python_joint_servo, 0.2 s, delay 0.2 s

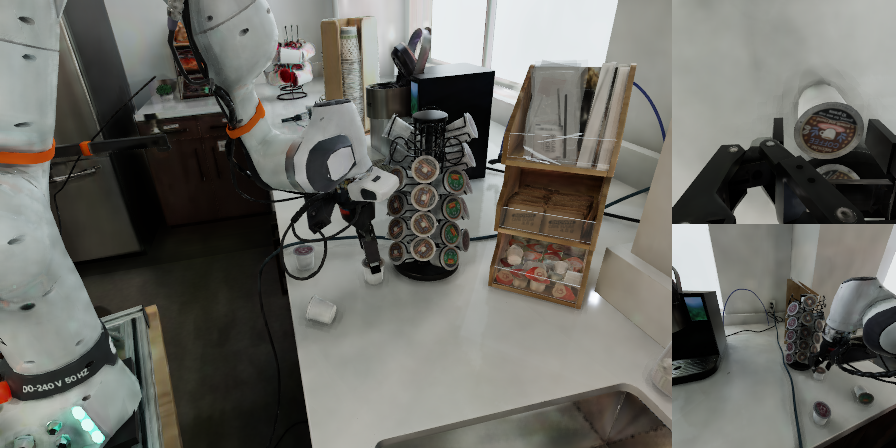R joints 10 21 -1 -135 -19 164 46, 541 91 51, 16 -6 -99, 34 94 0, 63. Camera 181 -559 551, 35 80 -48, 90 -44 -8
arm.servo_j([0.173, 0.363, -0.017, -2.350, -0.327, 2.870, 0.803])
arm.gripper.move(0.063)

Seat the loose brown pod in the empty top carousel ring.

arm.servo_j([0.182, 0.365, -0.023, -2.348, -0.325, 2.870, 0.803])
arm.gripper.move(0.026)
